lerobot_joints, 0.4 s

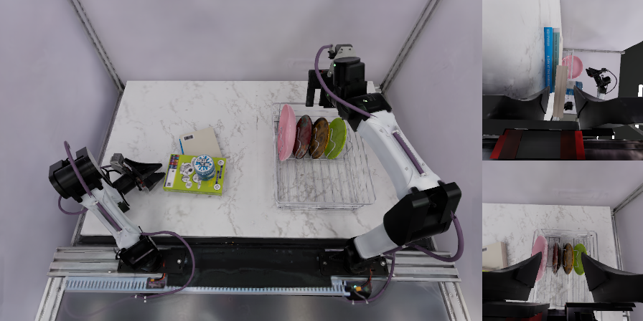R joints 15 87 86 -31 13 7, 431 -214 290, 86 3 -51, 3 -100 -1, 84. L joints 39 120 23 72 79 -66, 296 322 61, 74 -66 -8, 7 -4 100, 53. Camera -172 16 928, 51 2 -86, 1 -100 -2
{"right_j1.pos": 15.5, "right_j2.pos": 87.3, "right_j3.pos": 86.0, "right_j4.pos": -30.7, "right_j5.pos": 13.1, "right_j6.pos": 7.3, "right_grip.pos": 100, "left_j1.pos": 38.8, "left_j2.pos": 119.6, "left_j3.pos": 22.5, "left_j4.pos": 72.2, "left_j5.pos": 79.5, "left_j6.pos": -65.9, "left_grip.pos": 63}

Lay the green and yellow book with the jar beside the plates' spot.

{"right_j1.pos": 15.5, "right_j2.pos": 87.3, "right_j3.pos": 86.0, "right_j4.pos": -30.7, "right_j5.pos": 13.1, "right_j6.pos": 7.3, "right_grip.pos": 100, "left_j1.pos": 29.2, "left_j2.pos": 122.8, "left_j3.pos": 23.0, "left_j4.pos": 77.3, "left_j5.pos": 79.3, "left_j6.pos": -66.9, "left_grip.pos": 62}
